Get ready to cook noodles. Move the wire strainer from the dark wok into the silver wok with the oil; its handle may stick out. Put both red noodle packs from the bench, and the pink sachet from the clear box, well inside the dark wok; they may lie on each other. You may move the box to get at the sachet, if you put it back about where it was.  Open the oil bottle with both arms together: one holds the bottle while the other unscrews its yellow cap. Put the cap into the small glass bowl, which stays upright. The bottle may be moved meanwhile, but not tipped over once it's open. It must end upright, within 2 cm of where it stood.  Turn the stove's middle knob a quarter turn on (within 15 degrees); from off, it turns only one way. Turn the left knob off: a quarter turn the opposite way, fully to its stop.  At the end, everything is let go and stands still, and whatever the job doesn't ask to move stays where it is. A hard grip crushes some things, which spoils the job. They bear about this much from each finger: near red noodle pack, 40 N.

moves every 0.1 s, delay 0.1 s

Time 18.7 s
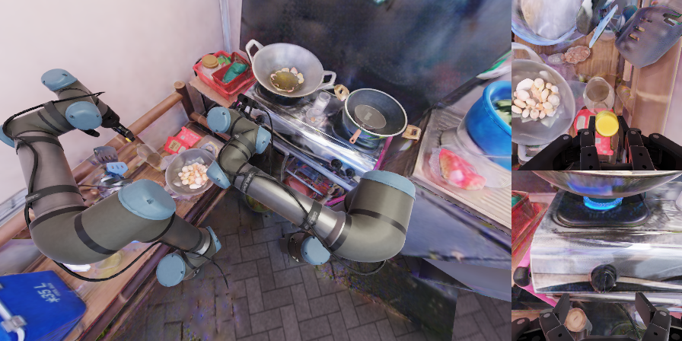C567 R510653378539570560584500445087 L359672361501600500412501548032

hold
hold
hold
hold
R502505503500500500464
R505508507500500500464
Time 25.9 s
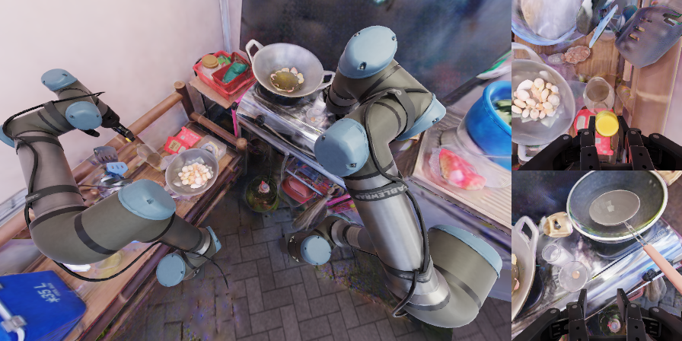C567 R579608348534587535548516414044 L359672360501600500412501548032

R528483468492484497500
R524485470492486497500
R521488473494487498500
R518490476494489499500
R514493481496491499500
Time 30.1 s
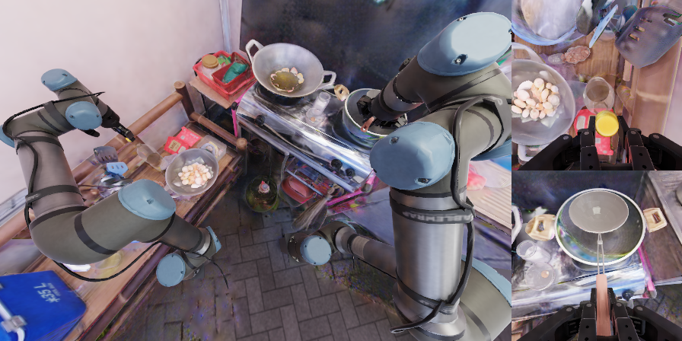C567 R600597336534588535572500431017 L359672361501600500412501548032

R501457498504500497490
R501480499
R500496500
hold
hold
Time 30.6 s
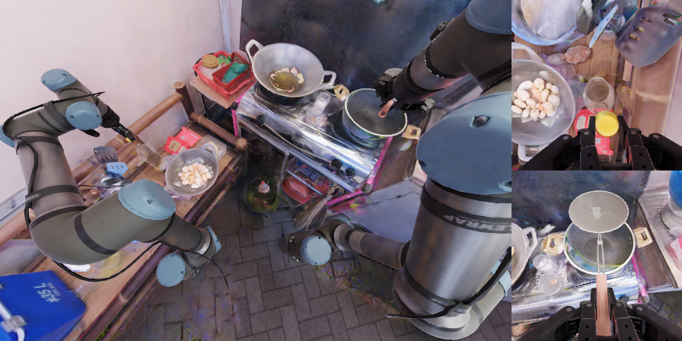C567 R600582336536585539572500431017 L359672361501600500412501548032

hold
R488501514500497500490
R455502546499488500490
R410507585499477500490
R372514610500468500490
R408512575501478500490
R405516567501478500490
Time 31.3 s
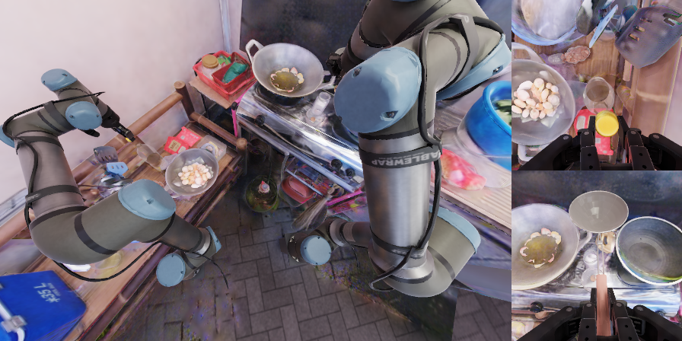C567 R568586365525585547588500453017 L359672361501600500412501548032

R408518557501480499490
R402521559501478499490
R453511526501490499490
R488503506
hold
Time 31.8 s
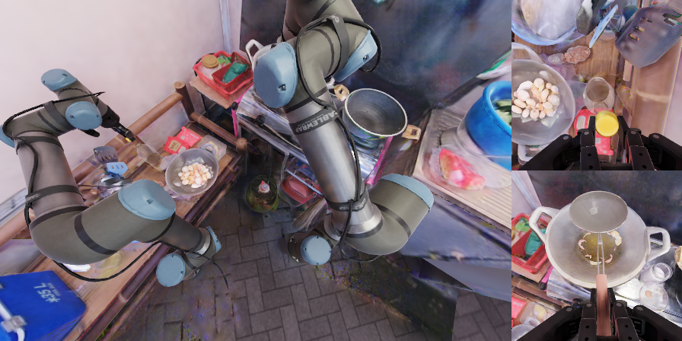C567 R536592385513584553597500477017 L359672361501600500412501548032

hold
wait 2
R500505501
R498520504
R498540506
R499557506
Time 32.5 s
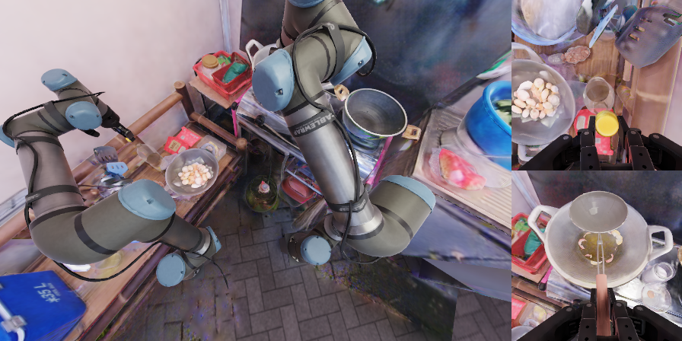C567 R535596386513584553597500477017 L359672361501600500412501548032

R502563503
R504558500
R504541499
R502520499
R501505500
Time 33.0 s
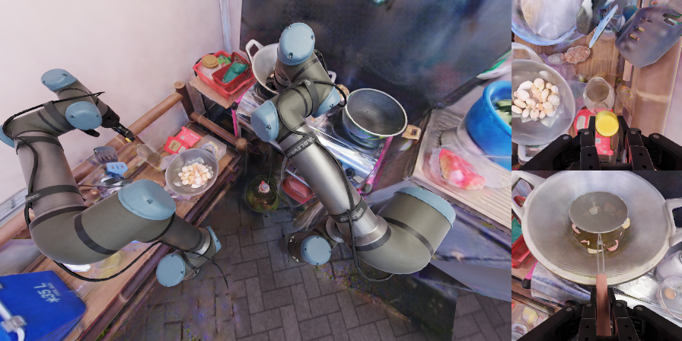C567 R536620387513584553597500477017 L359672361501600500412501548032

hold
hold
hold
R500500500500500500528
R500500500500500500528
R500500500500500500528
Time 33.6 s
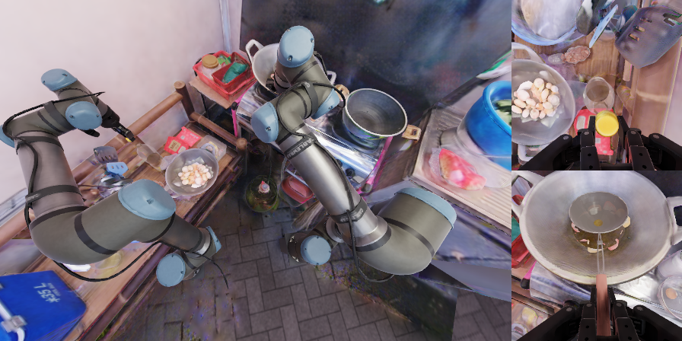C567 R536620387513584553597500477021 L359672361501600500412501548032

R500500500500500500519
R500500500500500500508
hold
hold
hold
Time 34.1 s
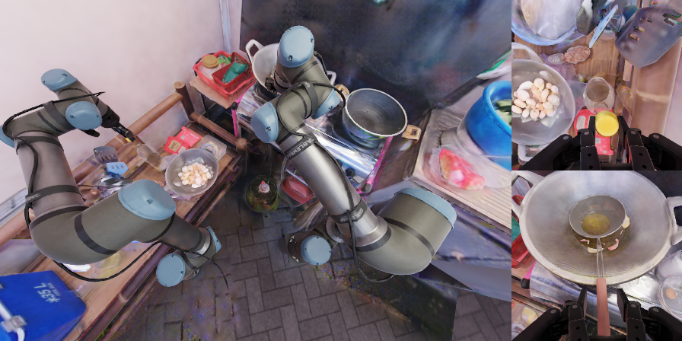C567 R536620387513584553597500477044 L359672361501600500412501548032

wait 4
R500494499
R499488497
R499483496
R498484497
R499485497
R498485497
R498488498
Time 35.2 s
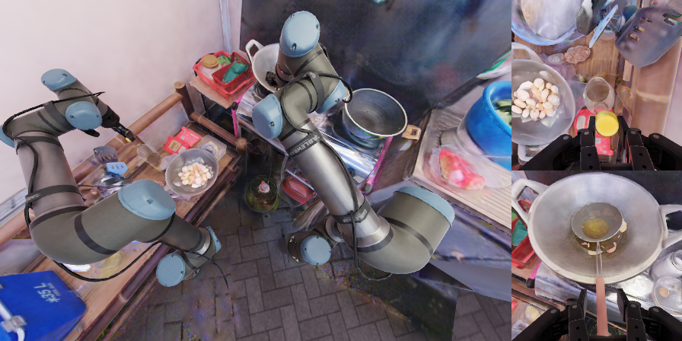C567 R536613385513584553597500477044 L359672361501600500412501548032

R498493499
hold
hold
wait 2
R510498488502503500500
R529494465506509501500
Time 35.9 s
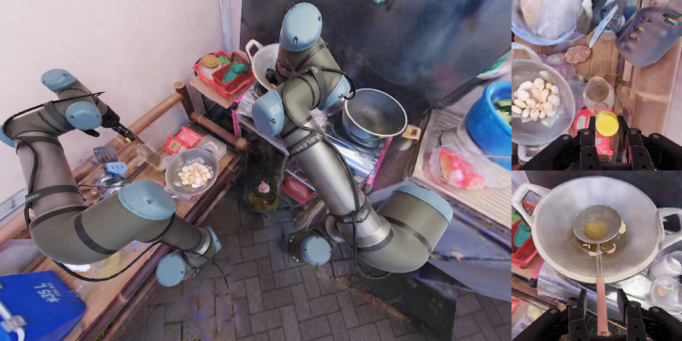C567 R536610384513584553597500476044 L359672361501600500412501548032

R537493455508512501500
R525495470505508501500
R508499491
hold
hold
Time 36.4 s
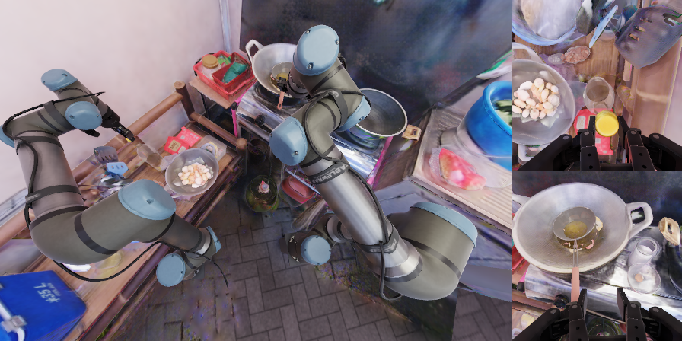C567 R546609373518580557594502466044 L359672361501600500412501548032

hold
R503501495
R513505480500502499500
R527511459501505499500
R542519441501507498500
R553528430502508497500
R563538427502509496500
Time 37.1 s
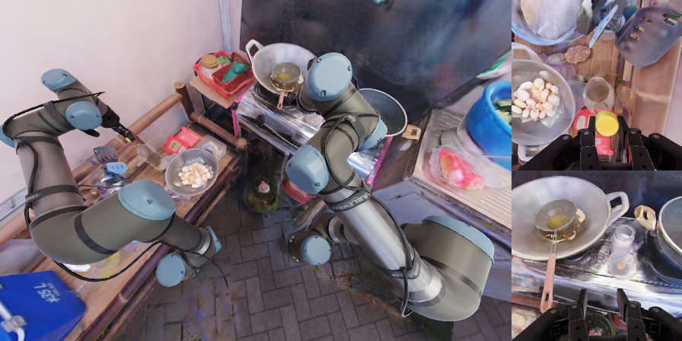C567 R556614358523579556592501461044 L359672360501600500412501548032

R568548428504509496500
R570556436505509497500
R566562445506508497500
R559562457506507497500
R548557468506505497500
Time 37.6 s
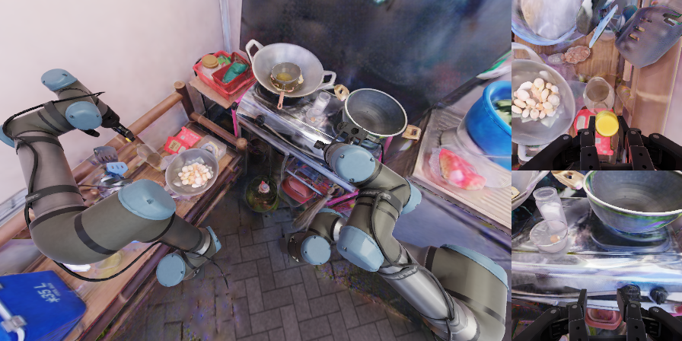C567 R586637329535574557586499449044 L359672360501600500412501548032

R535546479505503498500
R521530489504502499500
R509514496
R502503499
hold
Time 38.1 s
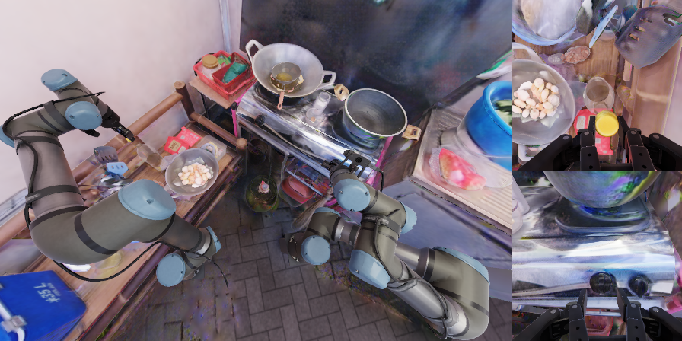C567 R598653321539569560583500445044 L359672360501600500412501548032

hold
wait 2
L502498503500502501490
L510494511501507502490
L522486522502514503490
L536479534503522505490
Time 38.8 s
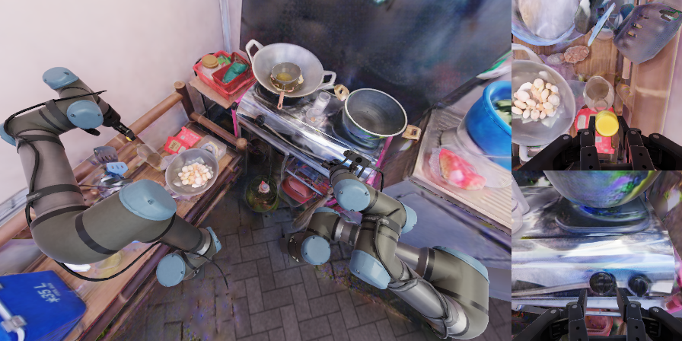C567 R598653321540569560583500445044 L361671363499600500415499552032

L549471543504529506490
L564466549505535508490
L577460552506540508490
L592455552506545510490
L604450550507548511490
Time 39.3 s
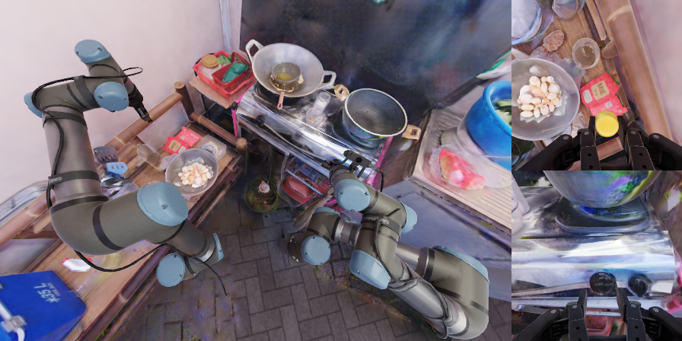C567 R598653321540569560583500445044 L387656382491599511451486586032

L616447544507550512490
L624445535508551512490
L631444525508551513490
L634444513509551514490
L634445502509549514490
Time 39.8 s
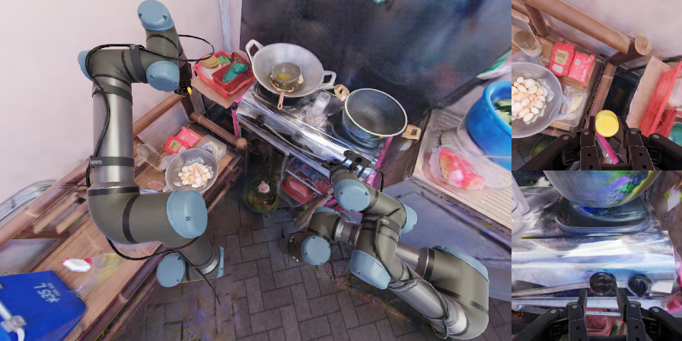C567 R598653321540569560583500445044 L440631399489594532529473592032

L630447490509547514490
L624450481509544513490
L614454474510540512490
L601458470509536511490
L586464469508531509490
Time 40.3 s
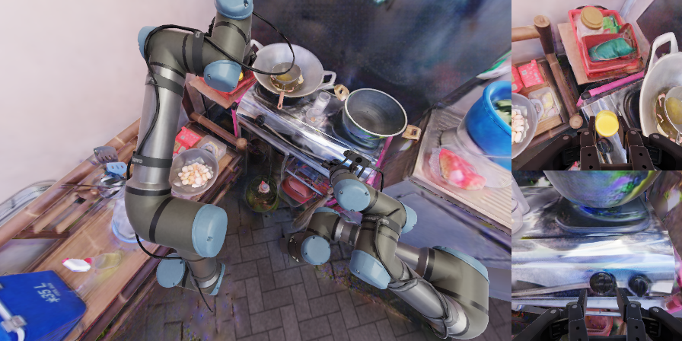C567 R598653321540569560583500445044 L496608393499587550585475546032

L569471471507525508490
L551480476505518506490
L531487485504511504490
L514494493501505502490
L504500499
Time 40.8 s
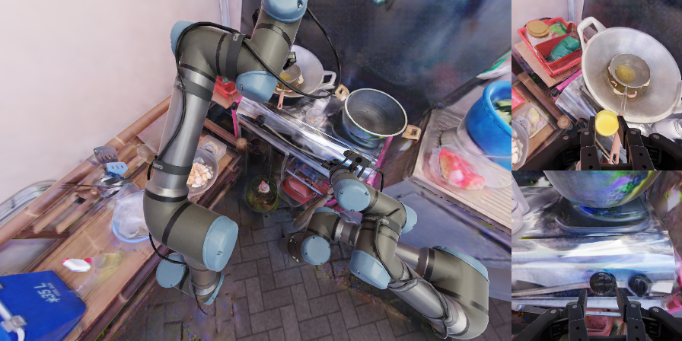C567 R598653321540569560583500445044 L521597383507582557597481514032

hold
hold
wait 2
L517508501500505501490
L557527501499516506490
L607553497498531511490
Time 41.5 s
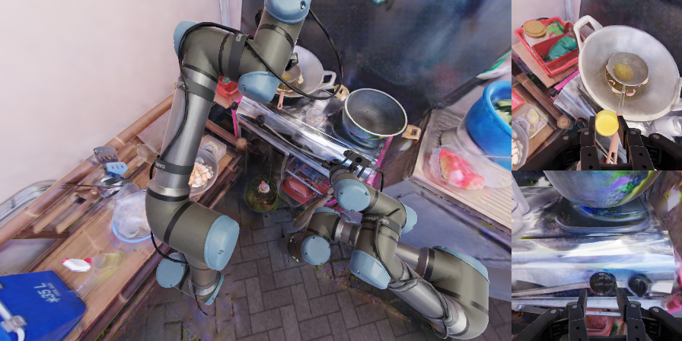C567 R598653321540569560583500445044 L525599383509582556598483511032

L638573486497540515490
L594553487498527510490
L581549481499524508490
L555535483499517505490
L548529485499515504490
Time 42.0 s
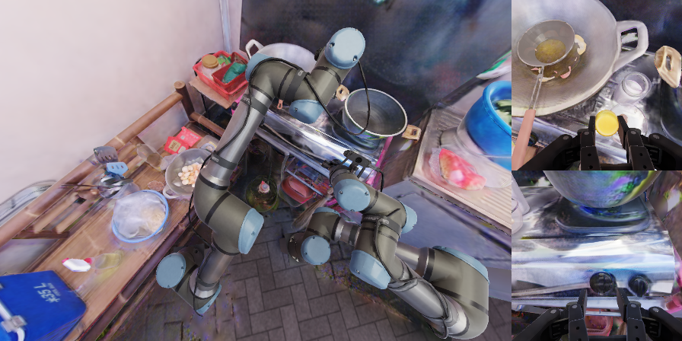C567 R598653321540569560583500445044 L569622378518586547595498467032

L513508496500503501490
hold
hold
L500497499
L499497499
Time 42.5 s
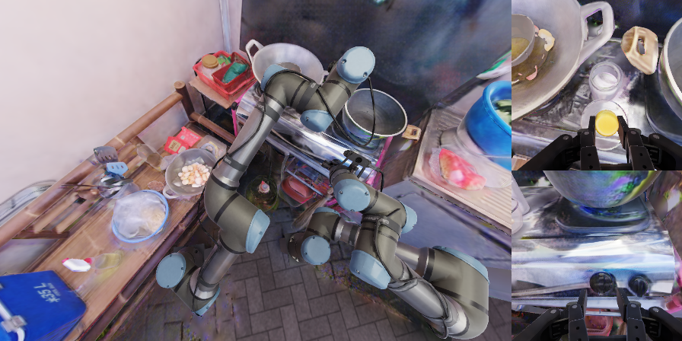C567 R598653321540569560583500445044 L577627376520587546592500460032

L499498499
hold
hold
hold
hold
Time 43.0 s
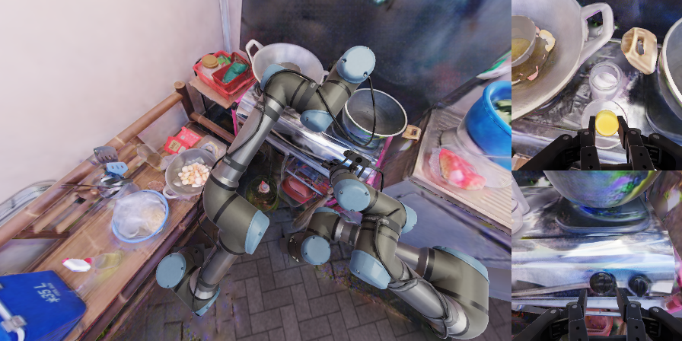C567 R598653321540569560583500445044 L576627375520587546592500460032

L501503502
L503511504
L504522506
L503533506
L501534504
L499532502
L498523500
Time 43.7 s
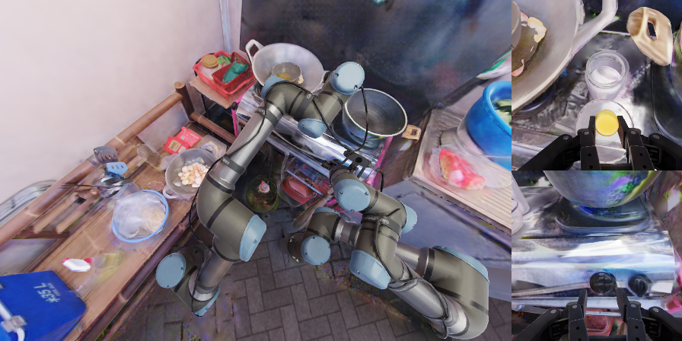C567 R598653321540569560583500445044 L578638377520587546592500460032

L498511500
L499503500
hold
hold
hold
L499500500500500500514
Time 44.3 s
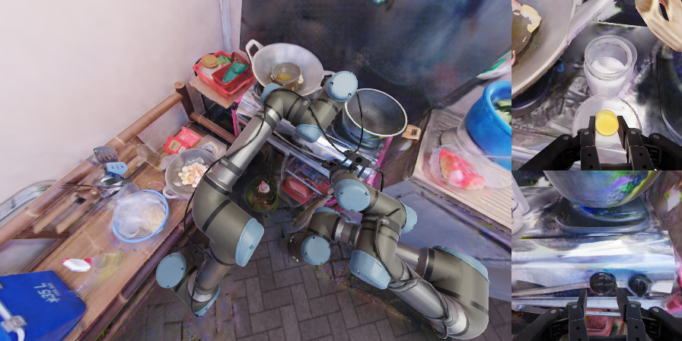C567 R598653321540569560583500445044 L577642377520587546592500460032

L499500500500500500506
L499500500500500500506
hold
hold
hold
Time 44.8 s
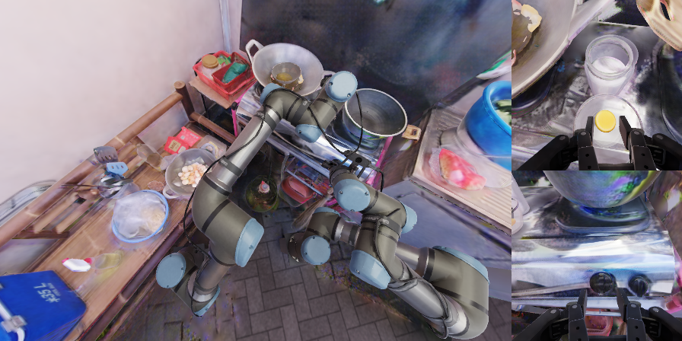C567 R598653321540569560583500445044 L577642377520587546592500460038

hold
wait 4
L500494499
L500488499
L500483498
L500486498
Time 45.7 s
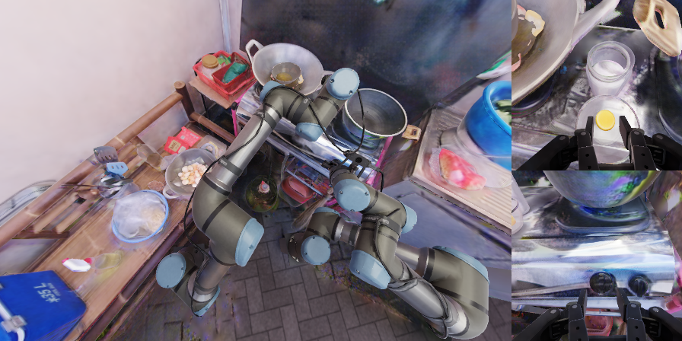C567 R598653321540569560583500445044 L577639377520586546592500460038

L500486498
L500486498
L500487498
L500493498
hold
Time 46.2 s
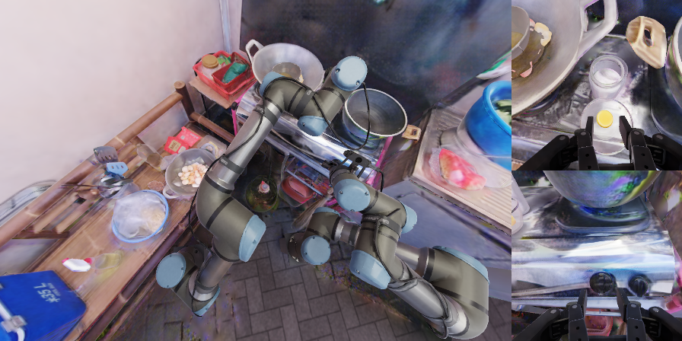C567 R598653321540569560583500445044 L576632376520586546592500460038

L502503500
L502503500
L502503500
L500502499
hold
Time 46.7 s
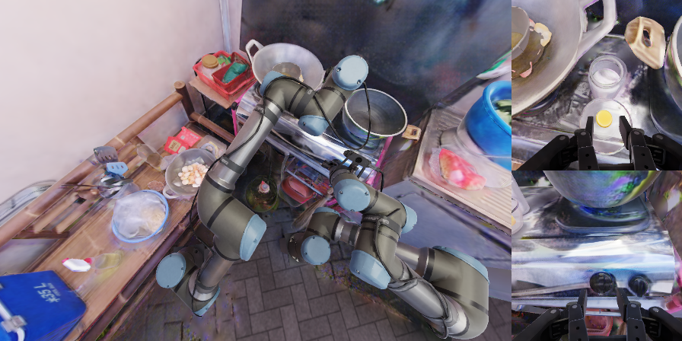C567 R598653321540569560583500445044 L577632376520587546592500460038

hold
L500498500
L500498500
hold
hold
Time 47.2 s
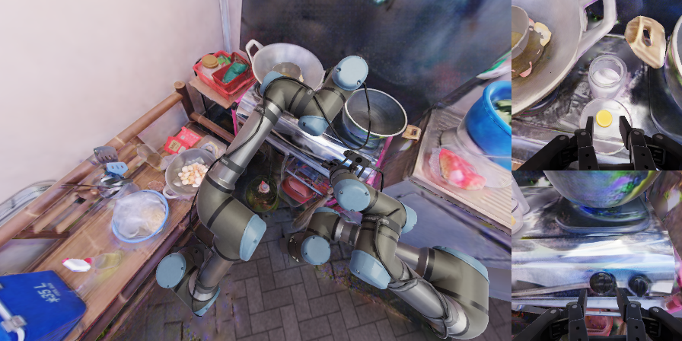C567 R598653321540569560583500445044 L577632376520587546592500460038

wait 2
L466469511501497499500
L401413524505492496500
L407418522505492496500
L412424513505493496500
L466472503502497498500
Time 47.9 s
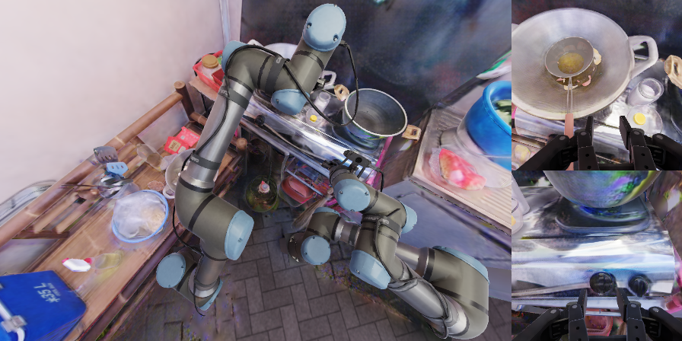C567 R598653321540569560583500445044 L551609382519584552595498467038

L472478504
hold
hold
hold
L492503505499499501500
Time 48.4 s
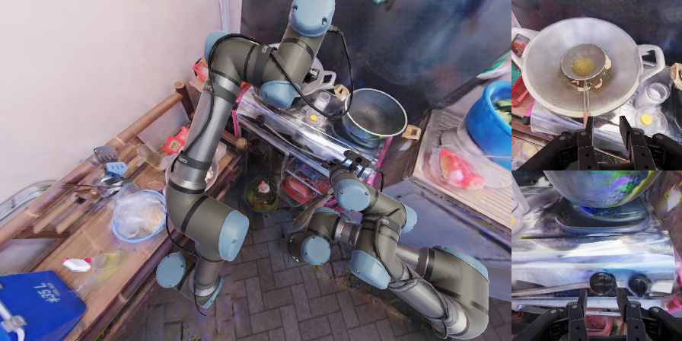C567 R598653321540569560583500445044 L543603383519582553595497470038

L469509515497496502500
L434518529495492503500
L398528538492488504500
L367533538491484504500
L343540531489481504500
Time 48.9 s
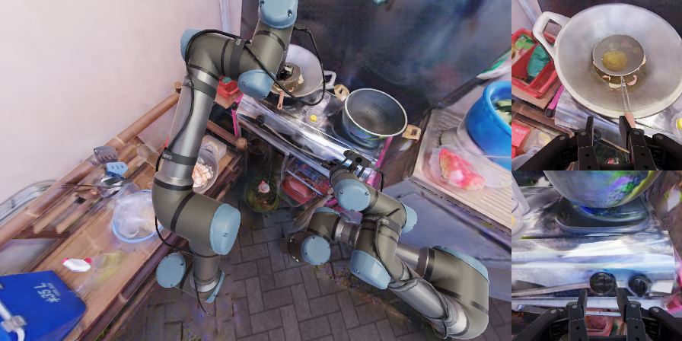C567 R598653321540569560583500445044 L517610393511587549598499480038

L392527516492487502500
L385530505491487502500
L368538492489484501500
L380536492491485501500
L385534478491485499500
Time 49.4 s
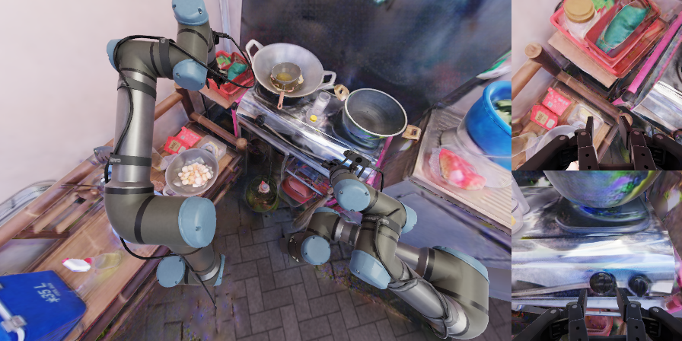C567 R598653321540569560583500445044 L457627397496594534600502505038

L381540463490484499500
L392536465490486499500
L407534457492487498500
L411536448492486496500
L390549428489481495500
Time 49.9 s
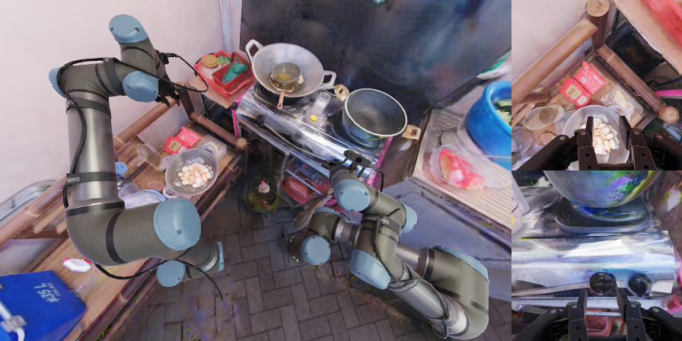C567 R598653321540569560583500445044 L412643382493598520597502526038

L417540434491484495500
L442531447493489496500
L466518465497493497500
L485508484499497499500
L496501496
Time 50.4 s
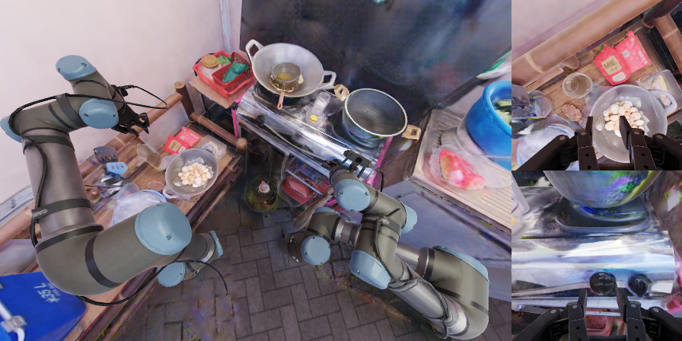C567 R598653321540569560583500445044 L382658358496600508590500544038

hold
hold
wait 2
R502504504500500500485
R505508507500500500485
R507512509500500499470
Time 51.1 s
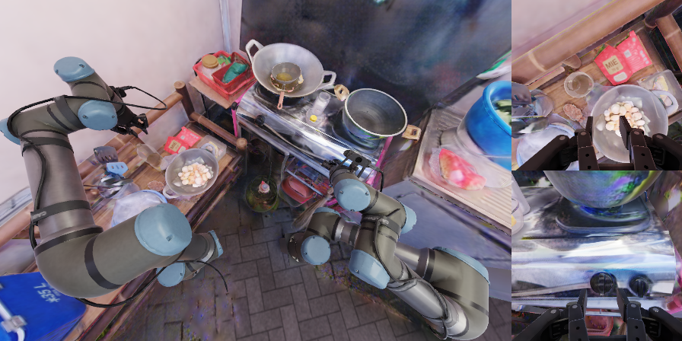C567 R599653322539569560583501445038 L381658357496600508589500545038

R506511508500500499484
R504508506499500500486
R504506506
R504507505
R504507505
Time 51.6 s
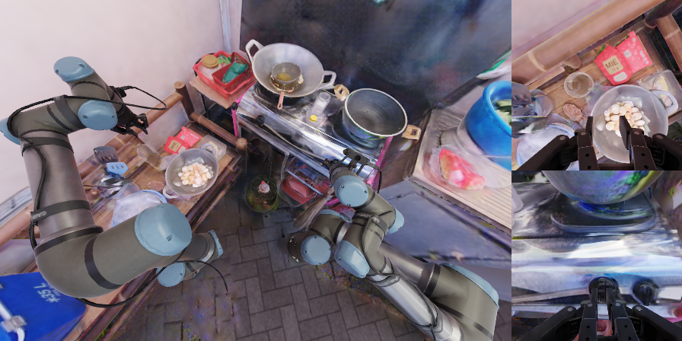C567 R601657325539570560584500445015 L381658358496600508589500545038

R503505503
R502503503
R501503502
R501503502
R501502501
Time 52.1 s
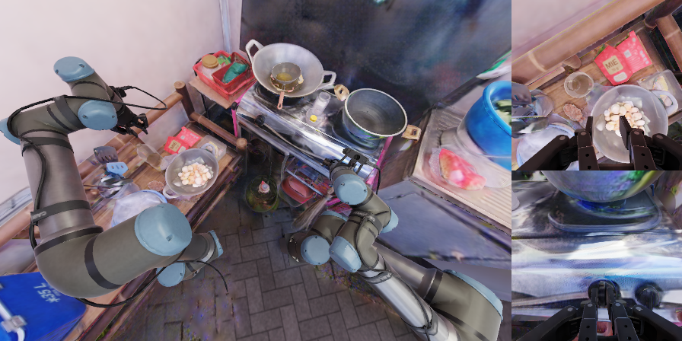C567 R602659327539570560584500445015 L381658358496600508589500545038

hold
R500501500494489489500
R500501500487477479500
R500500500482468472500
R501500500481468473500
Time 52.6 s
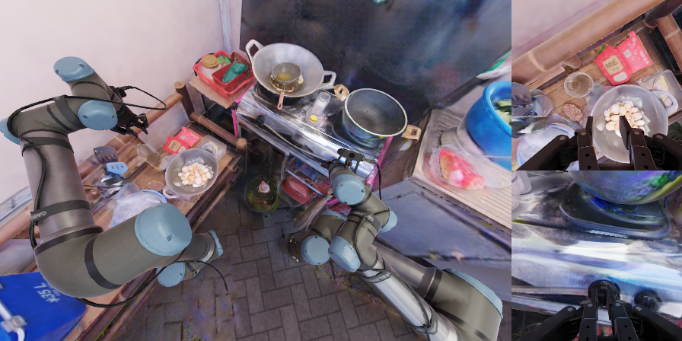C567 R602659327540569560590482461015 L381658358496600508589500545038

R500500500481468473500
R500500500481468472500
R500500500482468472500
R500499500482468472500
R501499500482468472500
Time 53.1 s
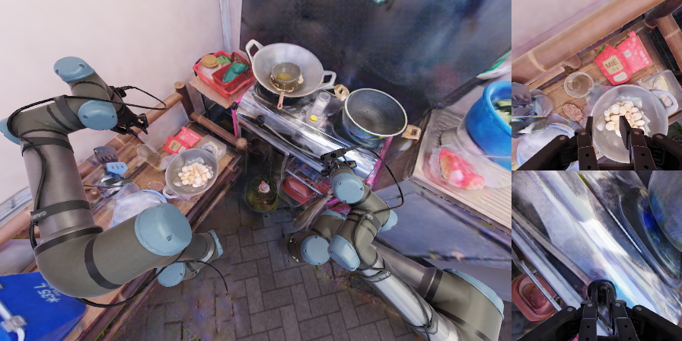C567 R602659327540570560578440517015 L381658358496600508589500545038

R501499500482468472500
R501499501482468472500
R500499500482468472500
R500499500488480482500
R500500500495491492500
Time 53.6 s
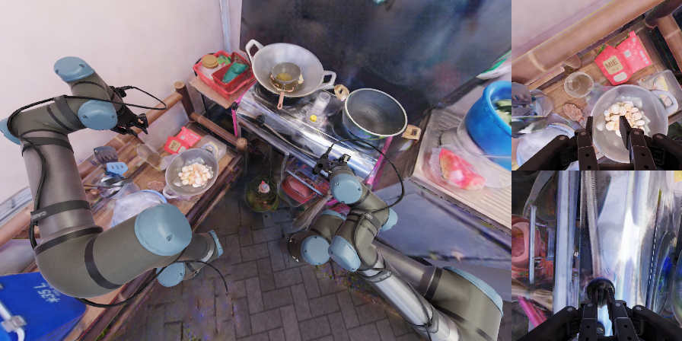C567 R602659327540569560528428564015 L381658358496600508589500545038

R501499501503505504500
R501500501506510509500
R498496497505509508529
R495492493502504503529
R493488490500500500529
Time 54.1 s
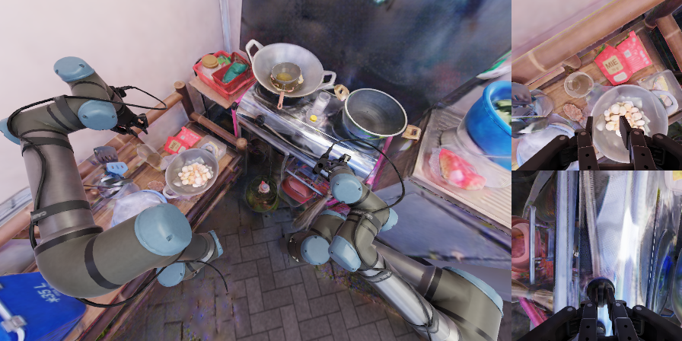C567 R602658326540570560534428561021 L381658358496600508589500545038

R494487490500500500517
R494489491500500500506
R496493495
R499497498
hold
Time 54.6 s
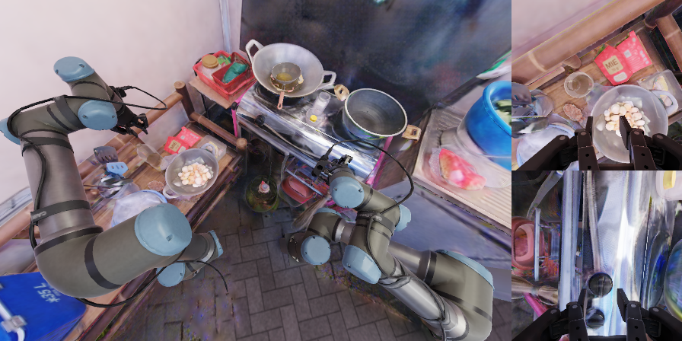C567 R599654323540570560534428561044 L381658358496600508589500545038

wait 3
R496500502500501501500
R484500507500504504500
R465501514499508508500
R448504521499513511500
R434510526498517513500
R425518531498520514500
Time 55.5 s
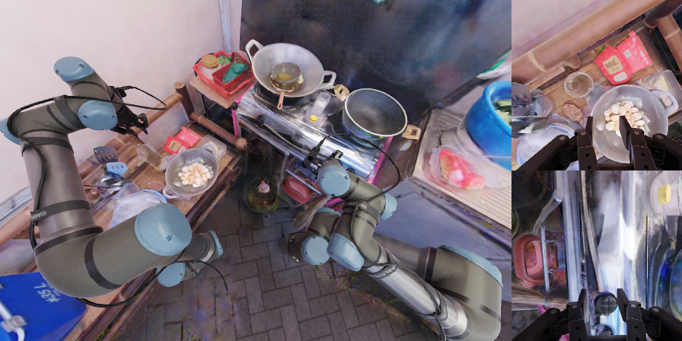C567 R586655328539574555547433557044 L381658358496600508589500545038

R419527534497521514500
R419535534497521513500
R424539532497521511500
R434540528498519509500
R449535522498515507500
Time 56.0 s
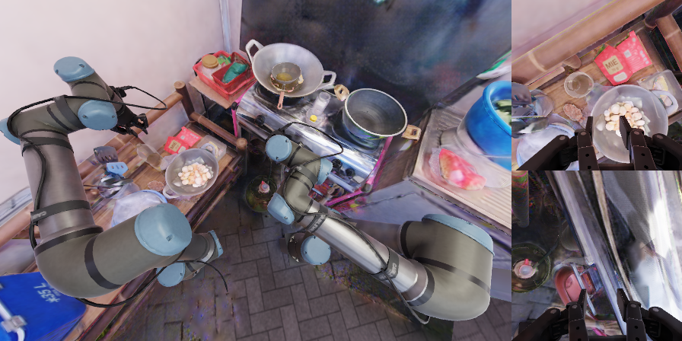C567 R551668342538584539575447539044 L381658358496600508589500545038

R468524513499509505500
R486511506500504502500
R496503502
R499501500
hold
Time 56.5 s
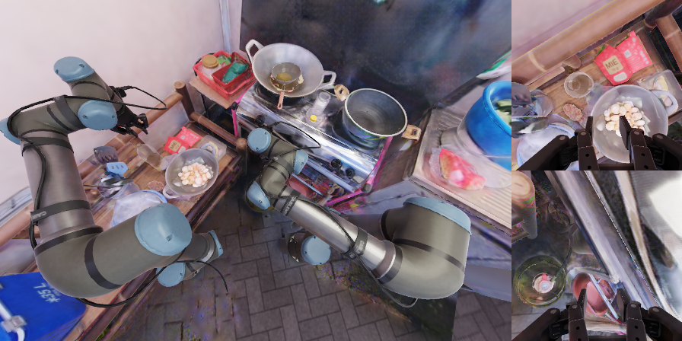C567 R540676347538586534582452531044 L381658358496600508589500545038

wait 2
R495501502499502502500
R478503509499507505500
R454507520499514510500
R429514531500521515500
R411523540499527518500
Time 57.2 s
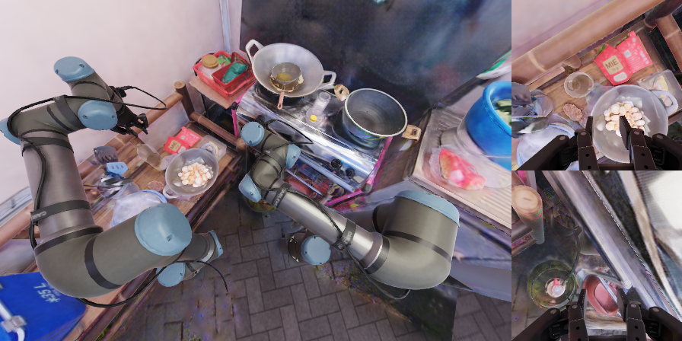C567 R530677351534589529588459522044 L381658358496600508589500545038

R398534547498531520500
R392545551496534521500
R393554552495535520500
R399560550493534519500
R410562545493531516500
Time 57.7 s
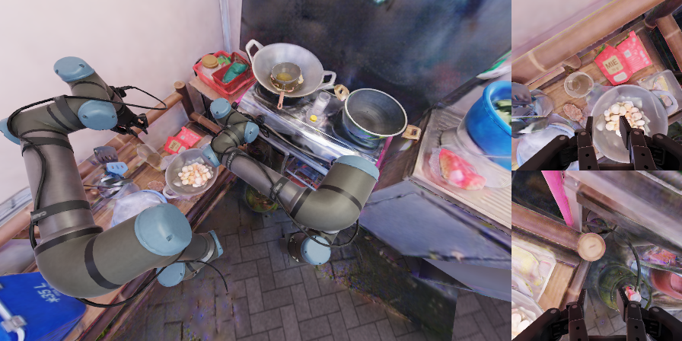C567 R484695372515598512596488476044 L381658358496600508589500545038

R426559538493526514500
R444549528494520510500
R466532518496513506500
R485515508498506502500
R497504503
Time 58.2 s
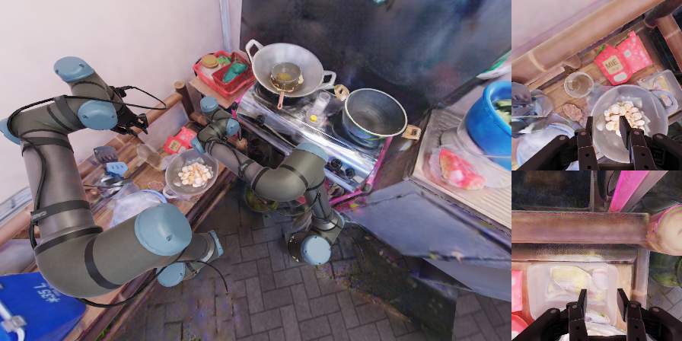C567 R457716385500600500584500446044 L381658358496600508589500545038

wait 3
R498503500499500500500
R496509501496500497500
R493518502492500494500
R492526503488501491500
R493531501486501490500
